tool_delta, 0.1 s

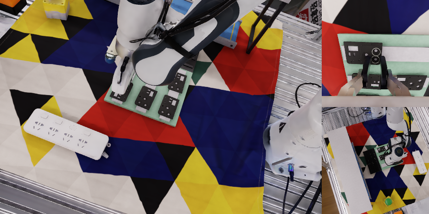R 28 707 454, -1 100 -2, 29 3 96, 15. Camera 743, 16 87 46, 98 -18 0

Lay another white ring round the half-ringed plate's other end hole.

R494501500497500501495
